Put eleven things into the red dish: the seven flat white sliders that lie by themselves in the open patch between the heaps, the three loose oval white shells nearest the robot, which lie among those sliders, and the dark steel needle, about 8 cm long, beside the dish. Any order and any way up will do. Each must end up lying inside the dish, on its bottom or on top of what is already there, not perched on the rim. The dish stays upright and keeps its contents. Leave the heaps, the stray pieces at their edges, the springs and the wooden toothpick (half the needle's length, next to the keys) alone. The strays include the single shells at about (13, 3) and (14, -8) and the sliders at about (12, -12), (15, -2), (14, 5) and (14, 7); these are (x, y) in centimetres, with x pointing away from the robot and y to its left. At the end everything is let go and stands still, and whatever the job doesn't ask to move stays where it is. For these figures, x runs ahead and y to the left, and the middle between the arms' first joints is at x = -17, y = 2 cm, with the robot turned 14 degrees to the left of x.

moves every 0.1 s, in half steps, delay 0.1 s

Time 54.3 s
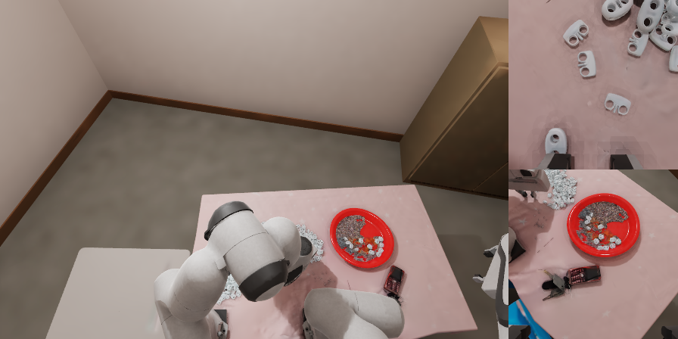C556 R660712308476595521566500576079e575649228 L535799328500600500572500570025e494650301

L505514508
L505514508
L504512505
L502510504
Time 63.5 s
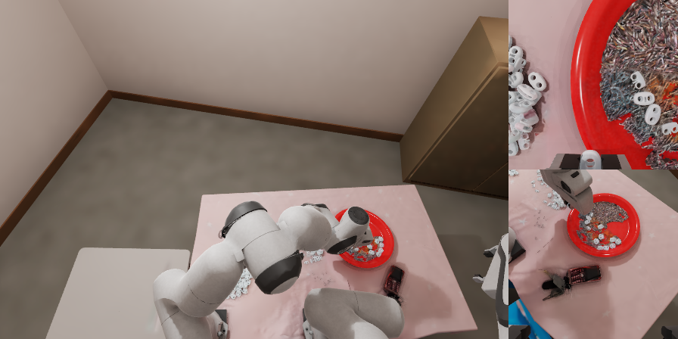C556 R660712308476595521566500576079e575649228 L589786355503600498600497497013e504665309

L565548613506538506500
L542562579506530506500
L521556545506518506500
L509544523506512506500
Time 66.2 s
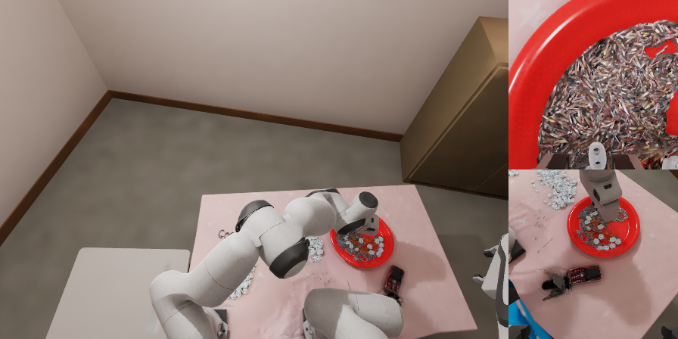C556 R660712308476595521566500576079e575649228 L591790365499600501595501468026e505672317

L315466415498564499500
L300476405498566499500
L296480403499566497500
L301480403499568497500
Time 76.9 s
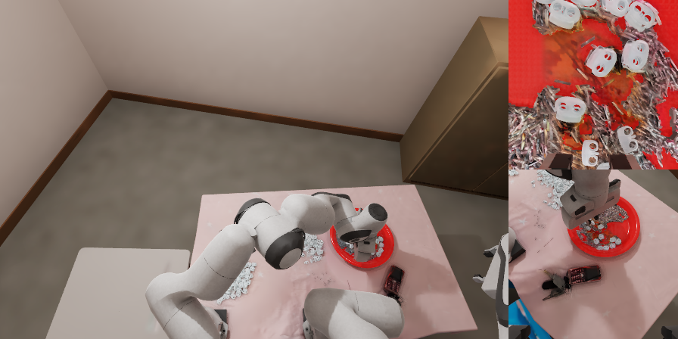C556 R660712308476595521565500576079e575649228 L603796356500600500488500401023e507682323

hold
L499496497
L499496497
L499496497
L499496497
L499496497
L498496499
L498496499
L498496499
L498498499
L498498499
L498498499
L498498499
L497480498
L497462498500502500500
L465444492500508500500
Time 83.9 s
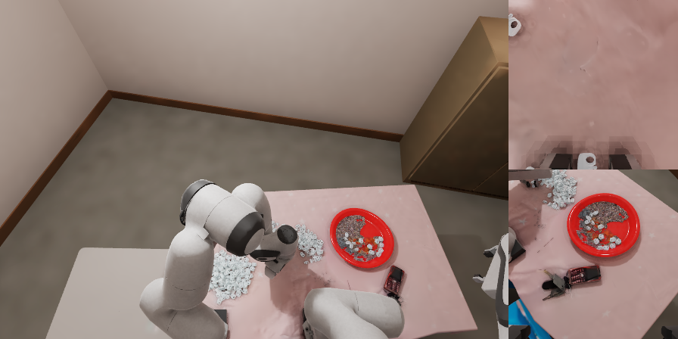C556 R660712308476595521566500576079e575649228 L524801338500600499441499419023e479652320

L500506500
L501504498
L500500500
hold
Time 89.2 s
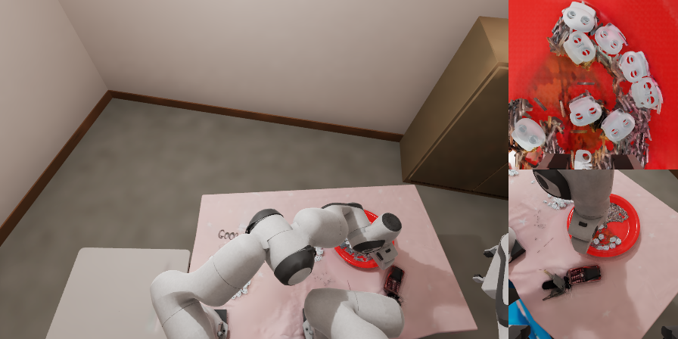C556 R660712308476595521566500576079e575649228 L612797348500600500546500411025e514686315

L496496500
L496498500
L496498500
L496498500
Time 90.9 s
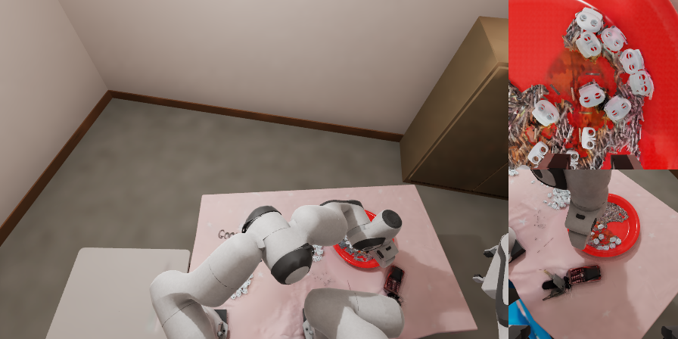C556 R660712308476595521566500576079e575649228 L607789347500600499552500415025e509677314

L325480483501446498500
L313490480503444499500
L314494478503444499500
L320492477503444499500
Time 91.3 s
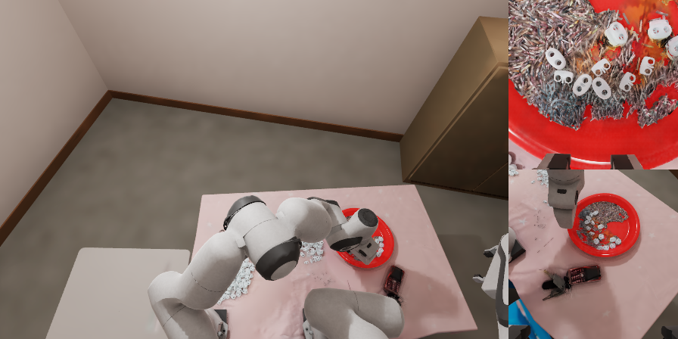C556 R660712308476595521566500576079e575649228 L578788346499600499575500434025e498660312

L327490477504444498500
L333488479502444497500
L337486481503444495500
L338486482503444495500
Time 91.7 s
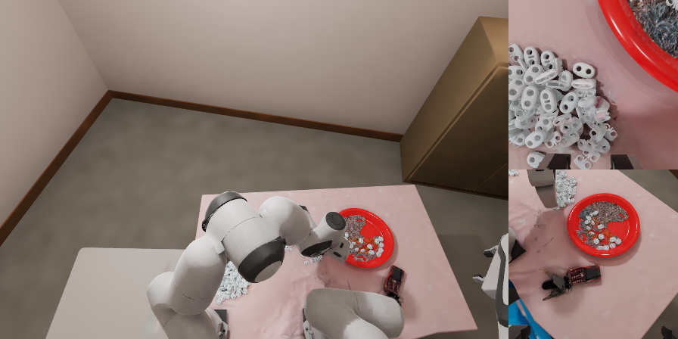C556 R660712308476595521566500576079e575649228 L555788343498600499589501454025e489650308

L340488483505444496500
L342488484504444498500
L359498486504448498500
L377508488505452496500
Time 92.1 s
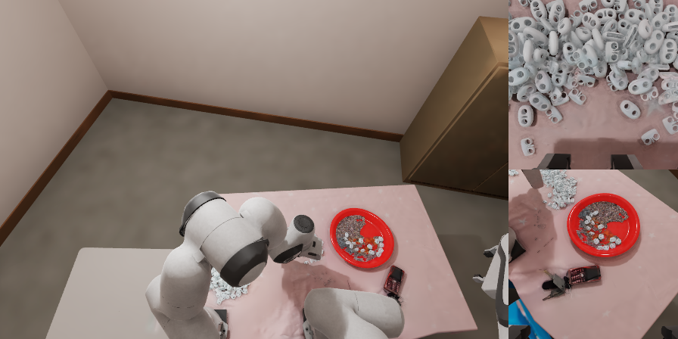C556 R660712308476595521566500576079e575649228 L527788340498600499599502483025e480643304

L423522494505462496500
L461534498503470495500
L495526504503482495500
L515520510502490497500
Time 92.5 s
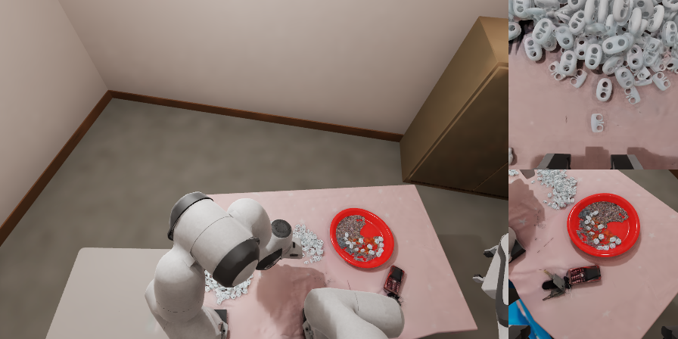C556 R660712308476595521566500576079e575649228 L516791338499600499600501497025e477642304

L523516512502494497500
L525514513
L525514513
L525514513
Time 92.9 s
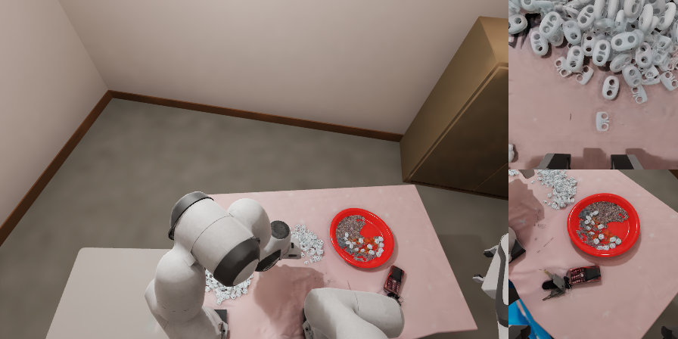C556 R660712308476595521566500576079e575649228 L516791338499600499600501498025e477642304

L523514512
L520512510
L515508507
L511504502
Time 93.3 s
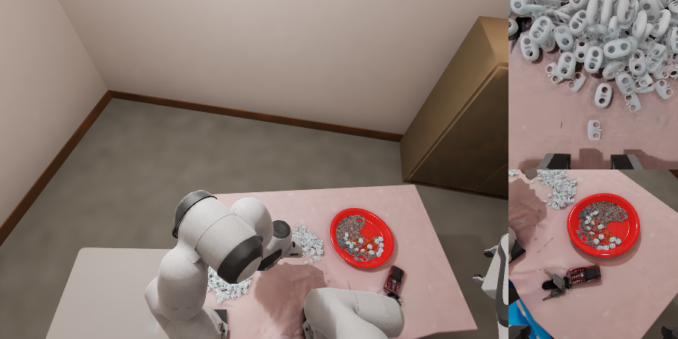C556 R660712308476595521566500576079e575649228 L519793340500600500600500500025e479644306

L506500499
L502496497
L498494496
L498494496
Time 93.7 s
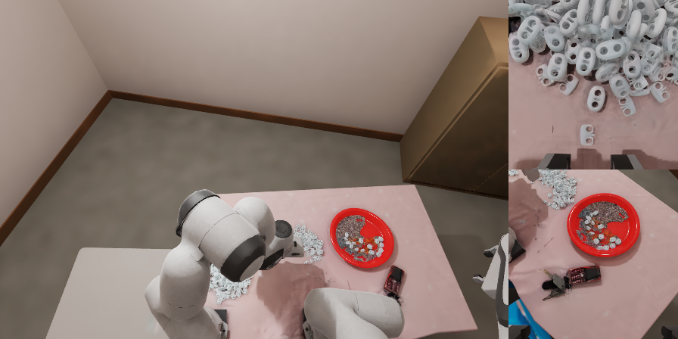C556 R660712308476595521566500576079e575649228 L519793340500600500600500499025e480644307

L497494498
L497494498
L497494498
L497494498
L497494498
L497494498
L496508502
L494520506
L495528508
L494536510
L492538512
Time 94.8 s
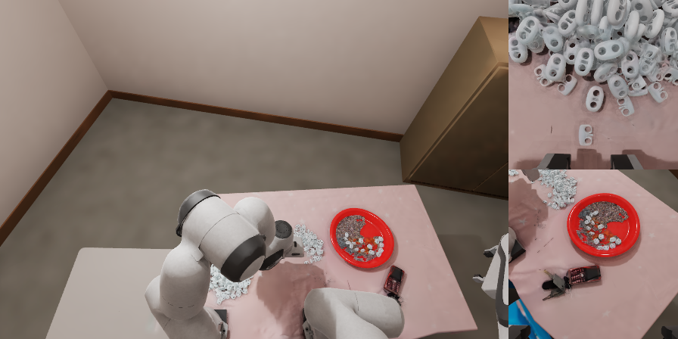C556 R660712308476595521566500576079e575649228 L519794340501600500600499499025e481645307

L492540512
L494540513
L497538515
L496536517
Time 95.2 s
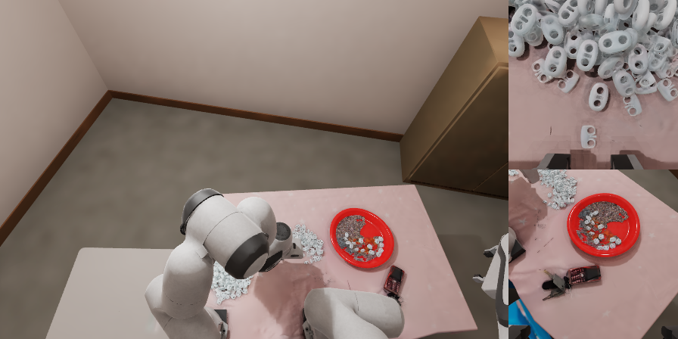C556 R660712308476595521566500576079e575649228 L519797339501600500600499500025e482647309

L498534518
L498532518
L496530517
L498528518
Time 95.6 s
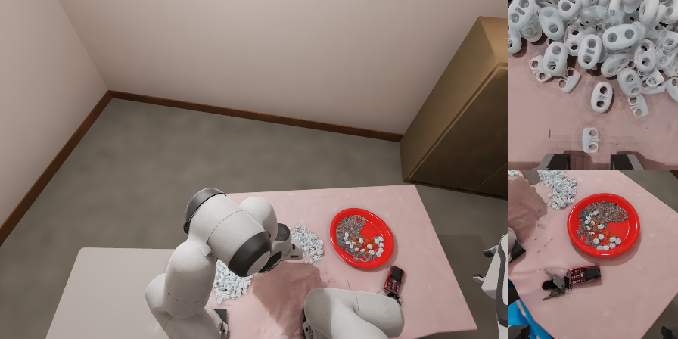C556 R660712308476595521566500576079e575649228 L518798339501600500600499500025e483648310

L498524518
L499522516
L499522516
L499522516
L499520516
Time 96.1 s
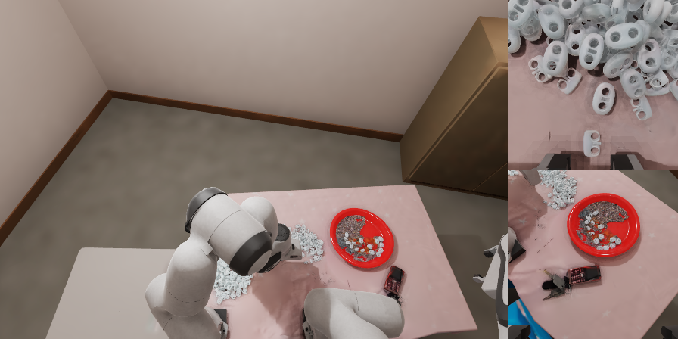C556 R660712308476595521566500576079e575649228 L518800340501600500600499501025e484649311

L500516512
L501510506
hold
L500500500500500500500
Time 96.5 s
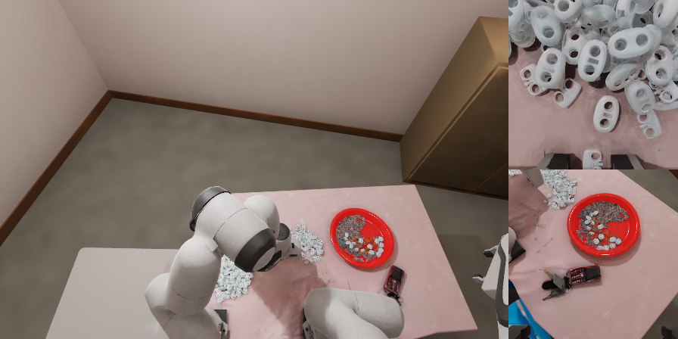C556 R660712308476595521566500576079e575649228 L518802342500600500600500500025e486651313

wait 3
L500500500500500500495
L500500500500500500495
L502500501500500500494
L506500499500502500494
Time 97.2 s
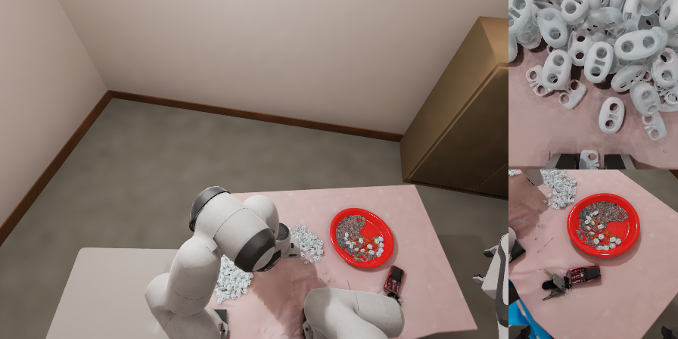C556 R660712308476595521566500576079e575649228 L517802342500600500600500501016e485650313

L504500498500502500494
L507496497500502500495
L504496493500502500495
L503496492500502500495
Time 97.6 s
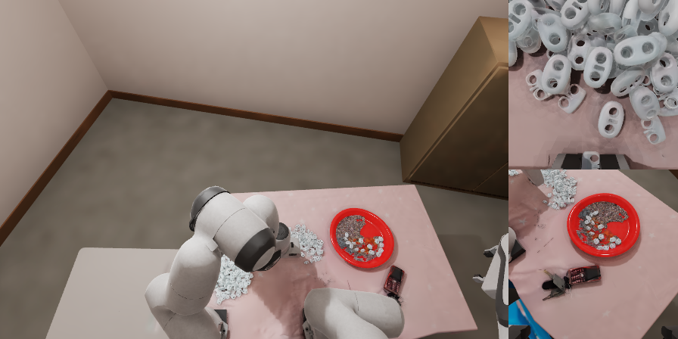C556 R660712308476595521566500576079e575649228 L518802342500600501600500501010e485651313

L501494491500502500495
L501494491500502500507
L501494491
L501494491
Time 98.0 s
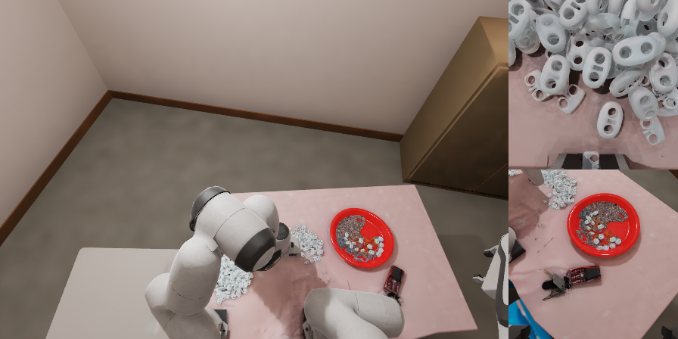C556 R660712308476595521566500576079e575649228 L518802342500600501600500501010e486651313

L501494491
L500494493
L499494494
L498494496
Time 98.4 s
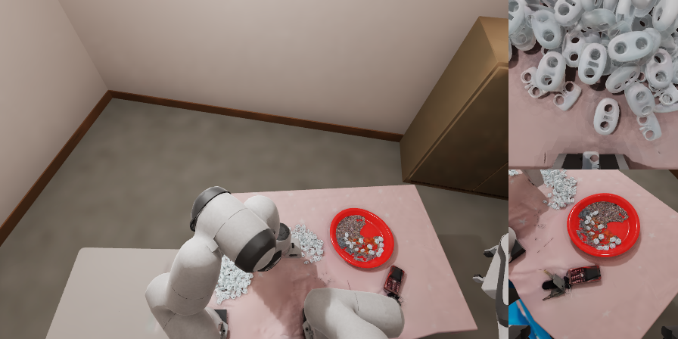C556 R660712308476595521566500576079e575649228 L518802342500600501600500500010e486650312

L497494498
L497494498
L495494497
L497494498
L497494498
L497494498
L497494498
L498496499
hold
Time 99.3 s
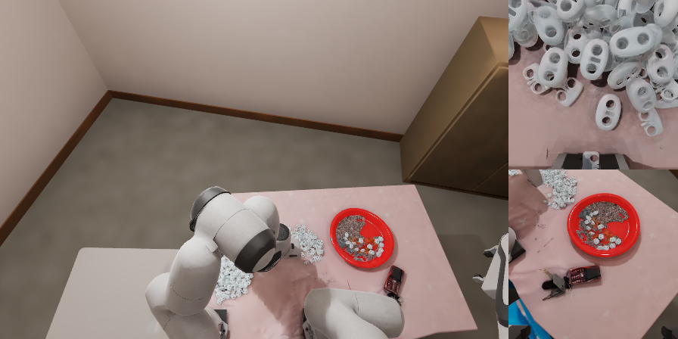C556 R660712308476595521566500576079e575649228 L518801341500600500600500500010e486650312

hold
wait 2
L500490500
L500478500498502499500
L507444497497508501500
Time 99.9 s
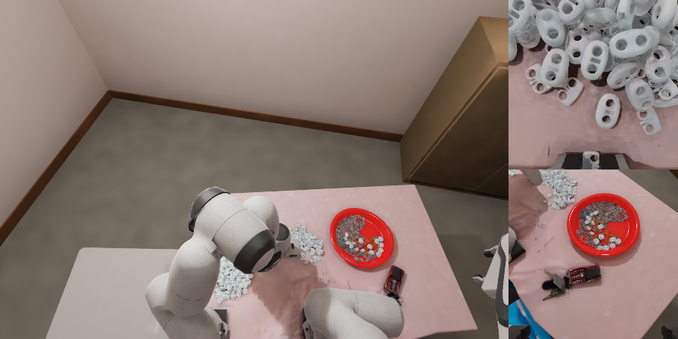C556 R660712308476595521566500576079e575649228 L518800341501600501600499500010e484649311

L514414493497514501500
L559406471499522502500
L600408452500528500500
L639438442500530500500
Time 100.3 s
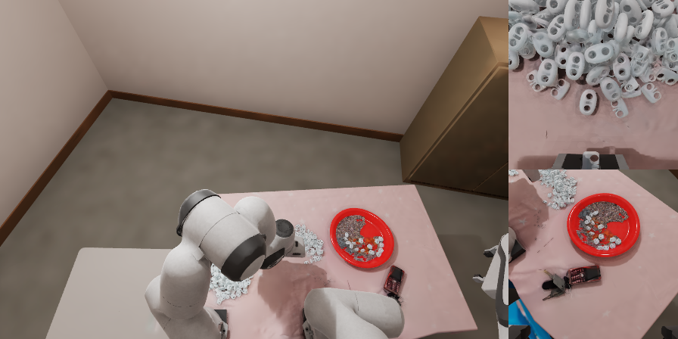C556 R660712308476595521566500576079e575649228 L524789340501600500600499491010e480644305

L668468439499530502500
L687496456499530502500
L697512474498530503500
L700526503498528503500
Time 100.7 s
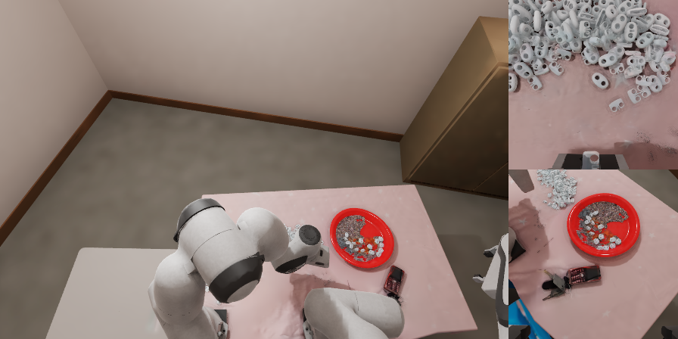C556 R660712308476595521566500576079e575649228 L547781330502600502596499474010e482643299

L702536522497528505500
L699540545497528505500
L699542561495530504500
L694540579495532504500
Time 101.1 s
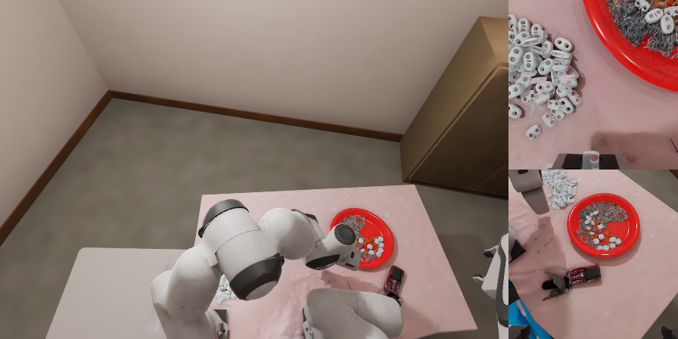C556 R660712308476595521566500576079e575649228 L577781335501600502591500458010e495653303

L689540590496532502500
L673548597496530502500
L659556597496528502500
L619574574496522502500
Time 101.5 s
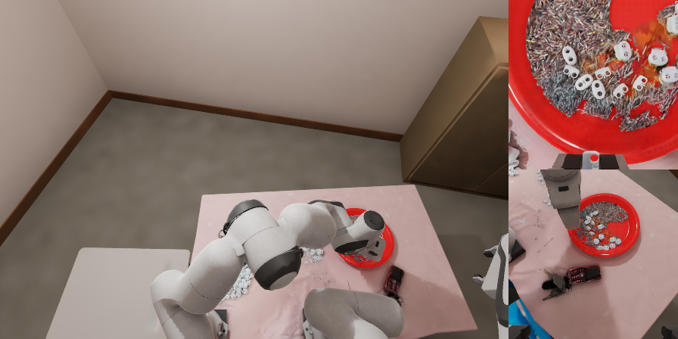C556 R660712308476595521566500576079e575649228 L597782347501600503585501447010e504665309

L584586551494516501500
L552582526494510501500
L531570511494506501500
L522550502494504501500
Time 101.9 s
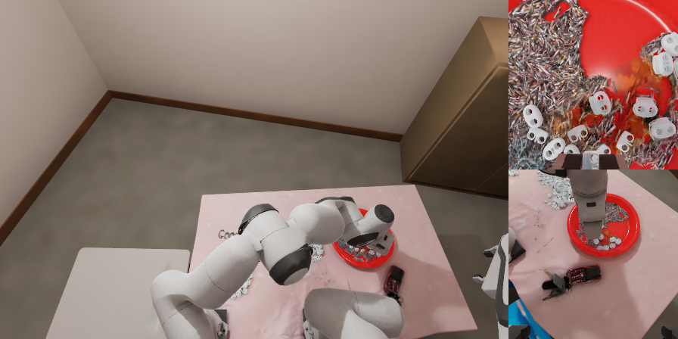C556 R660712308476595521566500576079e575649228 L605791354500600502581501442010e511677314

L517534499
L515524498
L514520497
L512518496496502500514
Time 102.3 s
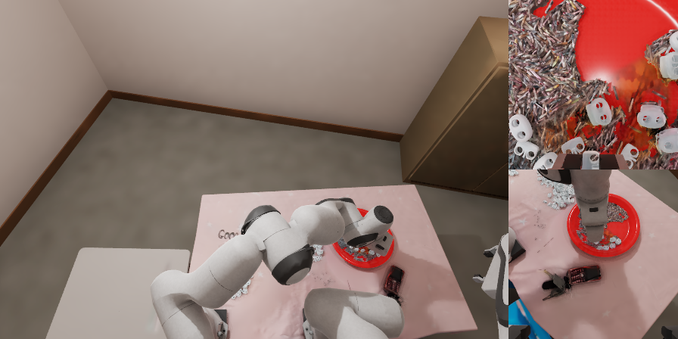C556 R660712308476595521566500576079e575649228 L606793354500600502581501442012e512680314

L512520496496502500511
L510520495496502500507
L510520495
L508516498
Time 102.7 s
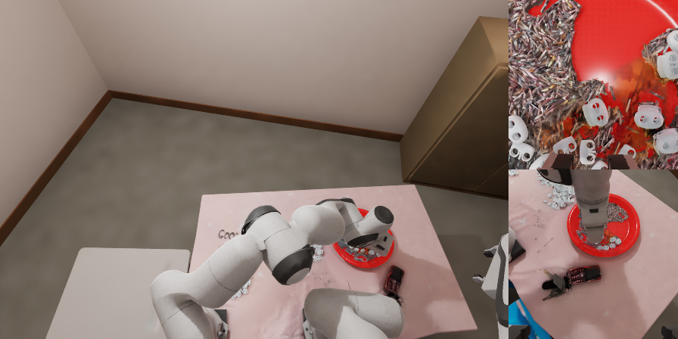C556 R660712308476595521566500576079e575649228 L606794353500600501581500441021e512681315

L506510502
L503502502
hold
L498494499
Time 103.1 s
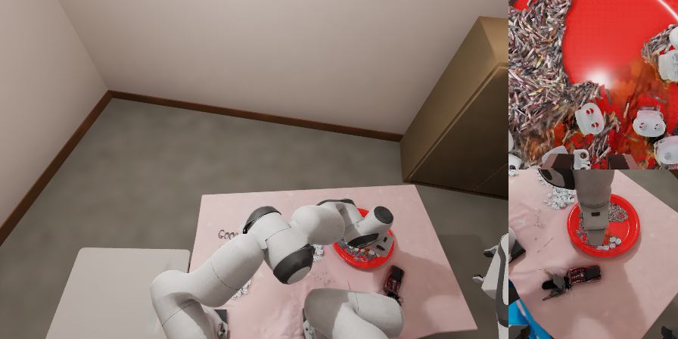C556 R660712308476595521566500576079e575649228 L607796354501600500581500441021e513684316

L498494496
L497496498
L495496497
L497496498
L497496498
L497496498
L497496498
L497496498
L497496498
L495498497
L495498497
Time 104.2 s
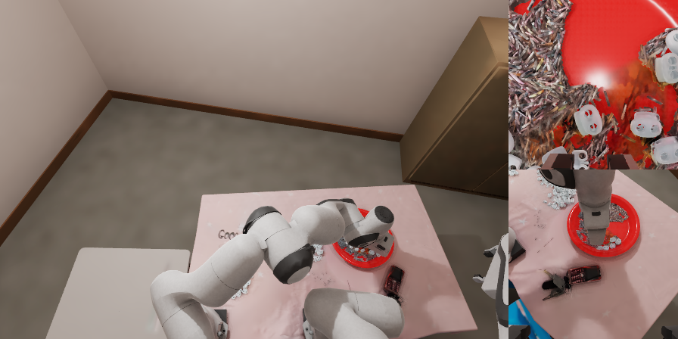C556 R660712308476595521566500576079e575649228 L608795354501600500581500441021e513684316

L495500497
L497500498
hold
hold
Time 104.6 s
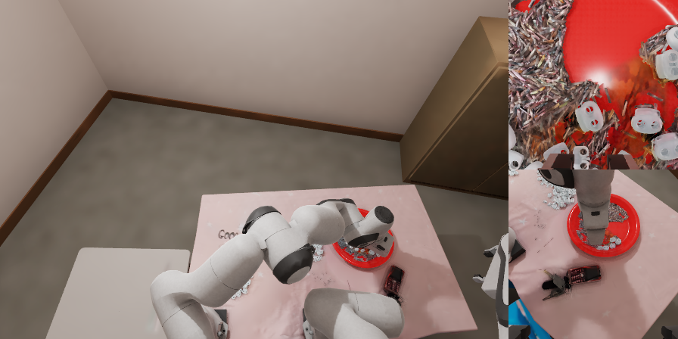C556 R660712308476595521566500576079e575649228 L607795353500600500581500441021e512683315

hold
L500482500500502500500
L499462502500504500500
L463446491500514500500
L428436480500524500500
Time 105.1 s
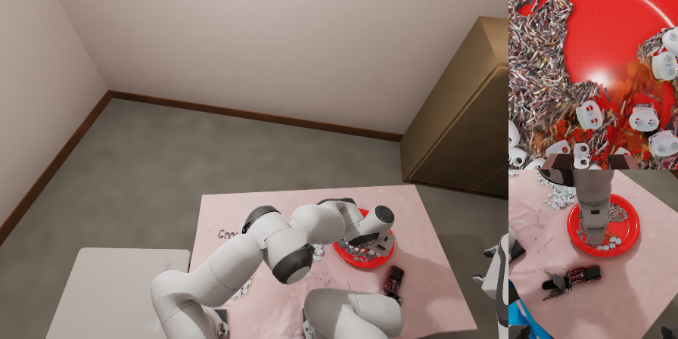C556 R660712308476595521566500576079e575649228 L607792353501600500580500439021e511679315

L374448462499536502500
L339464451498542499500
L314480442498548499500
L302488438498550499500
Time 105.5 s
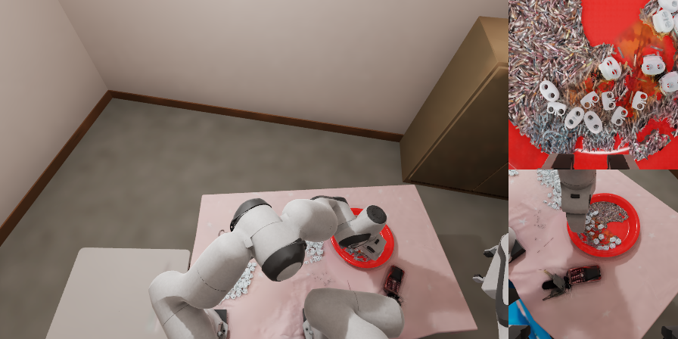C556 R660712308476595521566500576079e575649228 L586787347499600500564501423021e500664313

L302492438499550497500
L307490438499550497500
L329498445500548496500
L350506452500544496500
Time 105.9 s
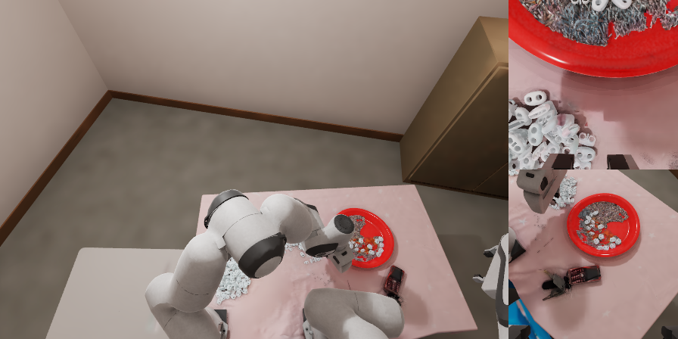C556 R660712308476595521566500576079e575649228 L561788339498600500545501411021e490653311

L400520467500534496500
L443530482499526494500
L483524496499516494500
L506516509500508496500
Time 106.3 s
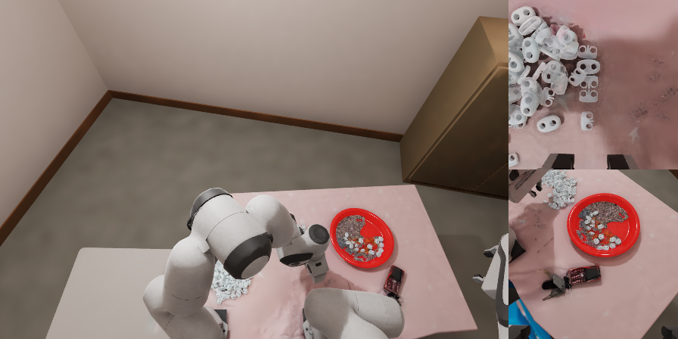C556 R660712308476595521566500576079e575649228 L546791333498600500530500405021e484648310

L516510515
L518508516
L518508516
L518508516
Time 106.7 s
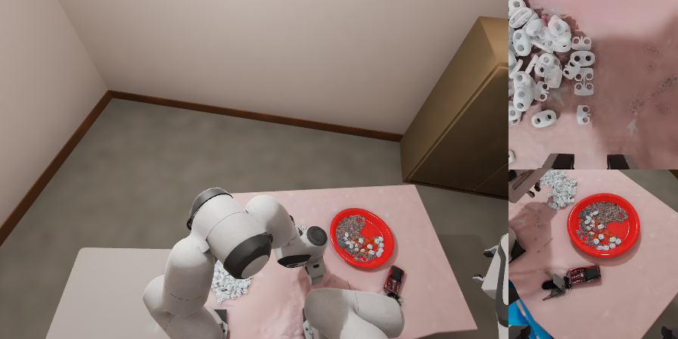C556 R660712308476595521566500576079e575649228 L546791333499600500529500404021e484648310

L515510517
L515510514
L511510509
L509508504
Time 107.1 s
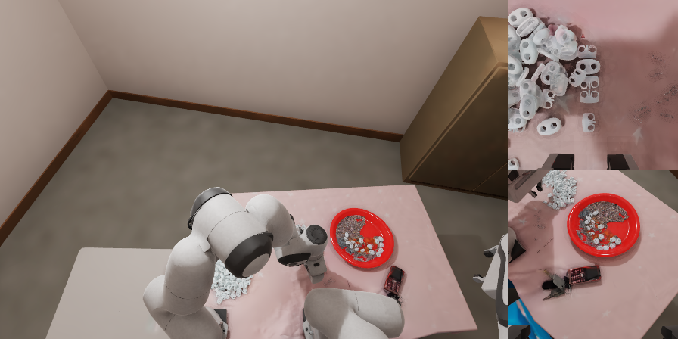C556 R660712308476595521566500576079e575649228 L547791335500600500529500404021e484649311

L504504500
hold
hold
L498494499
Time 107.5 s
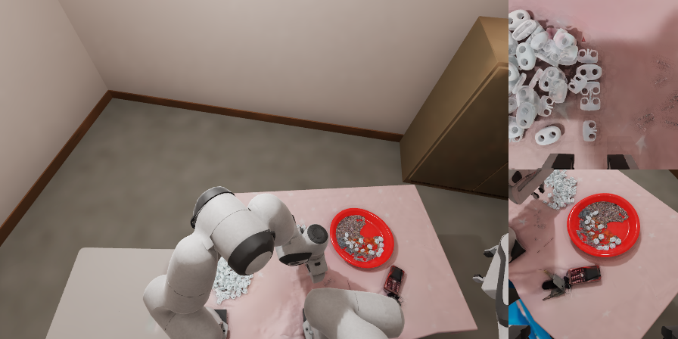C556 R660712308476595521566500576079e575649228 L548793335500600500529500404021e486650312

L498494499
L498494499
L498494499
L498494499
L498494499
L498494499
L504510500
L508522503
L509532504
L513540506500496500500
L514542504
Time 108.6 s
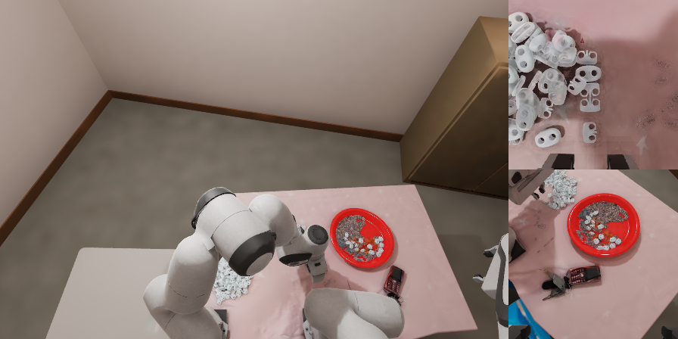C556 R660712308476595521566500576079e575649228 L548793336500600501528501404021e487651312

L512544503498494499500
L511542502
L508538503
L505534503
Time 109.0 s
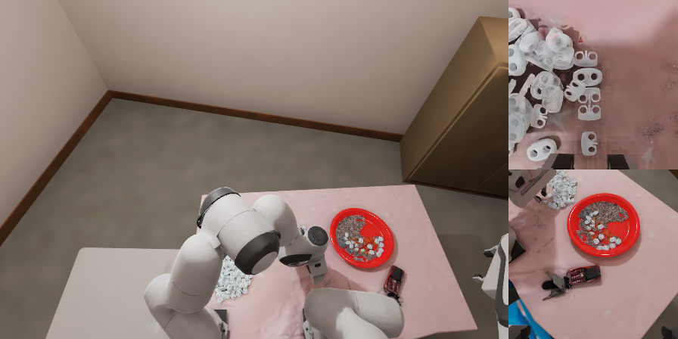C556 R660712308476595521566500576079e575649228 L549797336501600501528500404021e489653313

L503530502
L503528502
L502526501
L504524500
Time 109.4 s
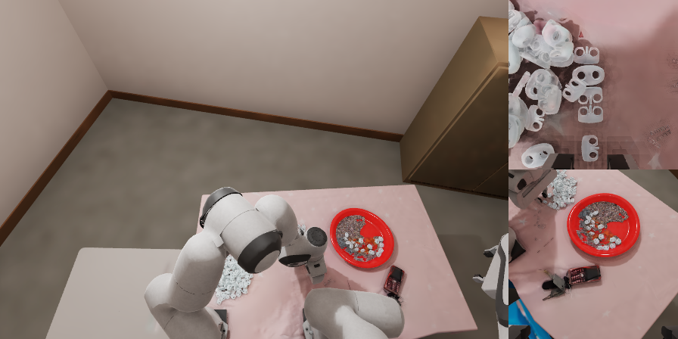C556 R660712308476595521566500576079e575649228 L549799336501600501528500404021e490654314

L504522500
L504520500
L506518502
L506518502
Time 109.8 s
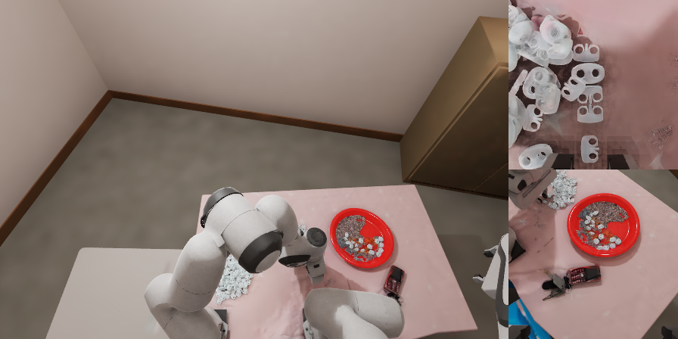C556 R660712308476595521566500576079e575649228 L548799336501600501528500404021e491655314

L504516500
L504512500
L502508501
hold
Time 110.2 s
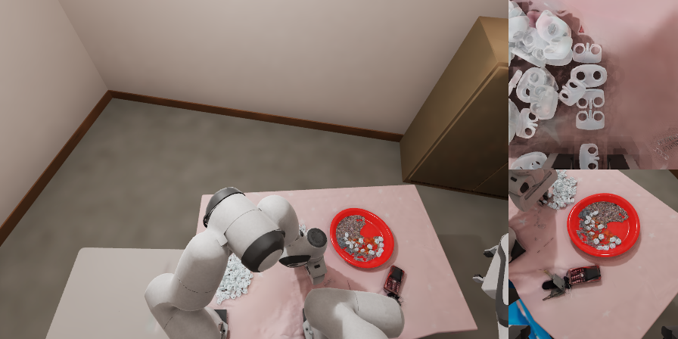C556 R660712308476595521566500576079e575649228 L549802336501600500530500405021e492656315

hold
hold
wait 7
L499498502500500500495
L497498498499500502495
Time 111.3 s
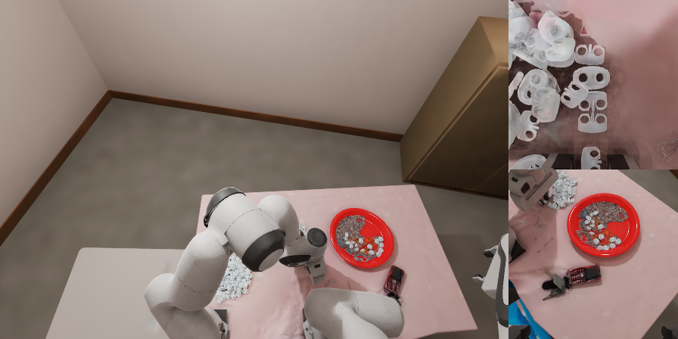C556 R660712308476595521566500576079e575649228 L549802337501600500531500405019e492656315

L496498495499502502494
L496498495499502502495
L496498495499502502495
L496498495499502502495
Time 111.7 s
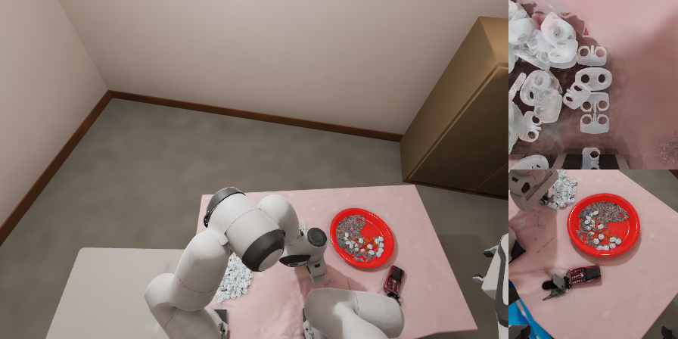C556 R660712308476595521566500576079e575649228 L549802337501600500531500405010e492656315

L496498495499502502495
L496498495499502502495
L496498495499500502507
L496498495
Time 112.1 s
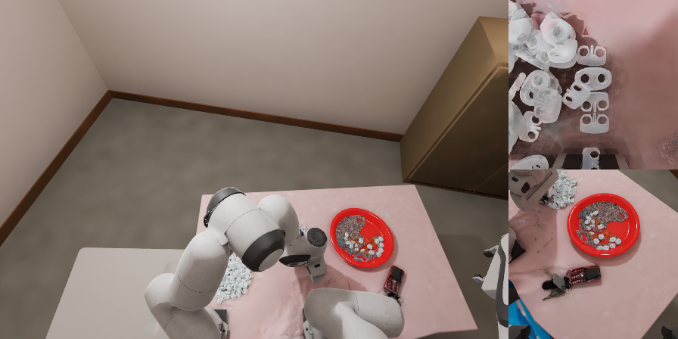C556 R660712308476595521566500576079e575649228 L549802337501600500530500405010e492656315

L496498495
L498498496
L498498496
hold
